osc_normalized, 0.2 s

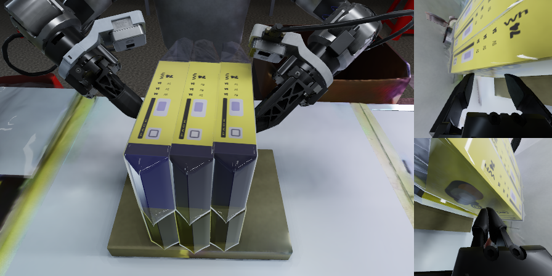R 341 -62 202, 35 74 -57, 68 22 70, 0. L 347 85 193, 50 -68 -54, -73 1 -68, 54. Camera 603 29 433, -69 -2 -72, -3 100 0

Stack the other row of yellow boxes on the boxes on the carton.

[0.032, -0.103, -0.054, -0.050, 0.030, -0.084, 1.00, 0.059, 0.109, -0.040, 0.024, 0.025, 0.106, -0.34]
